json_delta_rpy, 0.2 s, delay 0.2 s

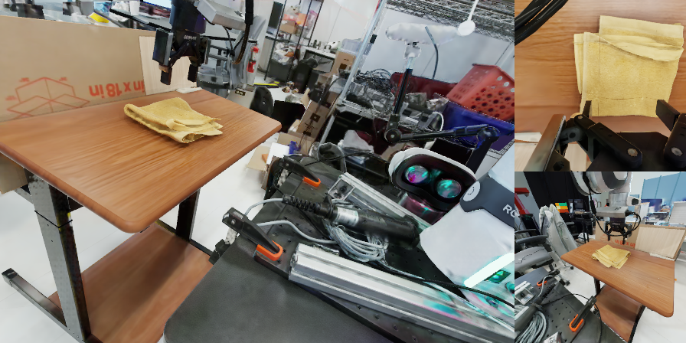R 640 -33 91, 2 3 -100, -8 100 3, 88. Camera 226 427 270, 29 -81 -51, -84 -47 26

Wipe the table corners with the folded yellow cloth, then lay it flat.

{"arm": {"position": {"x": -0.2, "y": -0.1, "z": -1.7}, "rotation": {"roll": 0.1, "pitch": 0.1, "yaw": 0.0}}}
